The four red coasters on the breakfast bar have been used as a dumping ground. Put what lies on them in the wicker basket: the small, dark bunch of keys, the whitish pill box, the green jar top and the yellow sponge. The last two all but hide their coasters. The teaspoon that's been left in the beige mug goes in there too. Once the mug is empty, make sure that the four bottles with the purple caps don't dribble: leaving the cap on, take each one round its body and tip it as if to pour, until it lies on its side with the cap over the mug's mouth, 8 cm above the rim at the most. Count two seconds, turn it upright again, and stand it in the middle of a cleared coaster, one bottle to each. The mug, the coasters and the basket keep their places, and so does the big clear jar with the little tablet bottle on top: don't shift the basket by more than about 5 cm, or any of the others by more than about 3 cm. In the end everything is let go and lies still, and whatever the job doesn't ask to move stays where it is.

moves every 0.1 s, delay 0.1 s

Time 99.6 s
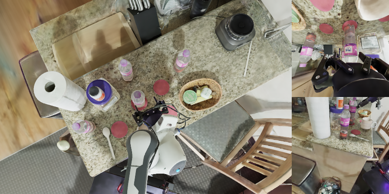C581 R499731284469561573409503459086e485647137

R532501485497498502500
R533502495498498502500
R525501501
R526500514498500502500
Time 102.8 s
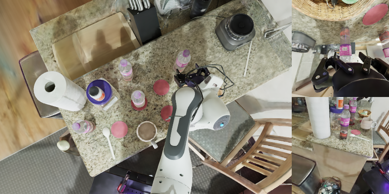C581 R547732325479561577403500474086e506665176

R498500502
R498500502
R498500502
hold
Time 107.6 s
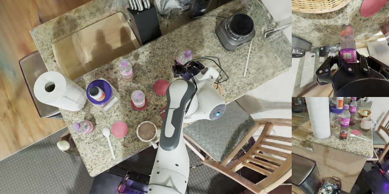C581 R542733333477561575403490479059e506670181

R482481449495502514490
R482481447495502514490
R482481445495503515490
R482480441495503516490
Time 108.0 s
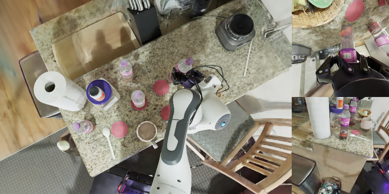C581 R538728320470562572405475483059e504662172

R485482449496502513490
R486481447496502514490
R486480445496503515490
R486479442496503516490
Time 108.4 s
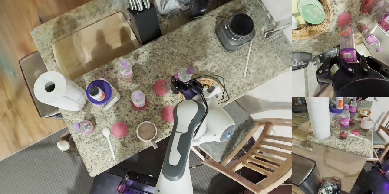C581 R536725310466562570408464486059e502657164

R488481450497503513490
R486480449497503513490
R483480447497503515490
R481480443497504516490
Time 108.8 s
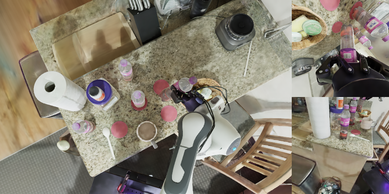C581 R534721297460561568412452492059e499652155

R484482452498503514490
R479483452498504515490
R473484452498505517490
R468485449498505519490
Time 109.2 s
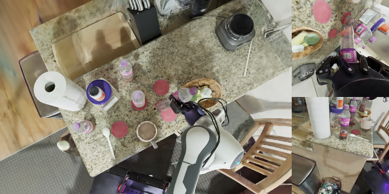C581 R532718287456560567418443496059e496649147

R473486458499504515490
R469487460500505515490
R463488462500506517490
R456490461500507519490
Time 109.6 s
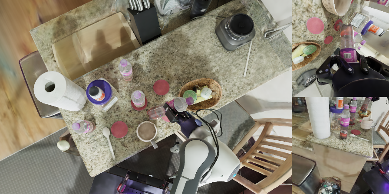C581 R524717276451556567427432503059e492647138

R463491468500505515490
R460493470500505515490
R456493473500506517490
R451495473500507519490
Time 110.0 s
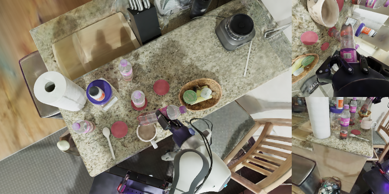C581 R515717269447551568437423509059e487646130

R461495477501505515490
R461497477500506515490
R460498478500507517490
R457499478499508518490
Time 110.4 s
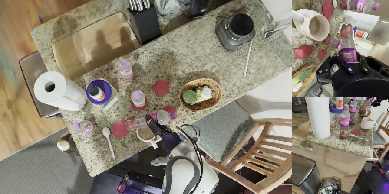C581 R504719264443544569449415513059e484646124

R454503477499509520490
R453505477498509521490
R459504478498508519490
R462508479498508520490
